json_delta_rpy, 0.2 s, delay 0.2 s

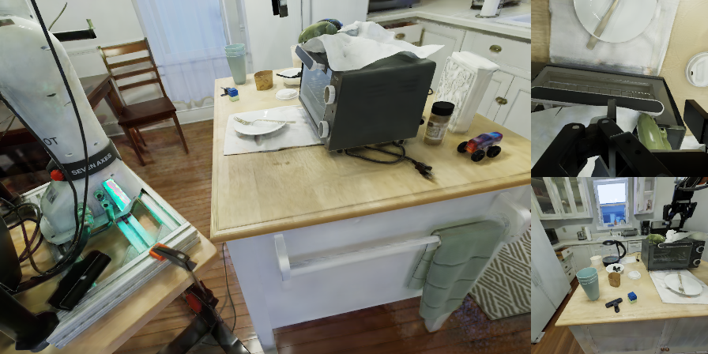R 562 -94 306, 6 -5 -100, 53 85 -1, 64. Camera -43 -640 396, 51 59 -62, 69 -71 -11

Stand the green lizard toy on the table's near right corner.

{"arm": {"position": {"x": 23.7, "y": -11.0, "z": -0.7}, "rotation": {"roll": 0.1, "pitch": 0.4, "yaw": 3.7}, "grip": 0.78}}
